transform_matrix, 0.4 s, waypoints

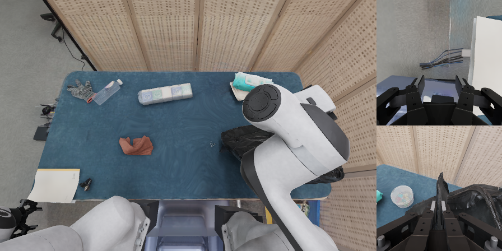R 348 -335 366, 19 -69 -70, -93 -35 9, 7. L -14 615 65, -7 0 -100, 99 8 -7, 50. Camera 134 2 851, 36 2 -93, 8 -100 0
right matrix: 0.305 -0.933 0.192 0.348 -0.637 -0.350 -0.687 -0.335 0.708 0.087 -0.701 0.366; gripper: 0.007
left matrix: -0.076 0.994 -0.072 -0.014 0.997 0.076 -0.002 0.615 0.004 -0.072 -0.997 0.065; gripper: 0.050

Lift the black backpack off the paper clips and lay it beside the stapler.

right matrix: 0.279 -0.926 0.255 0.353 -0.678 -0.378 -0.631 -0.325 0.680 0.003 -0.733 0.398; gripper: 0.000
left matrix: -0.076 0.994 -0.072 -0.013 0.997 0.076 -0.002 0.615 0.003 -0.072 -0.997 0.065
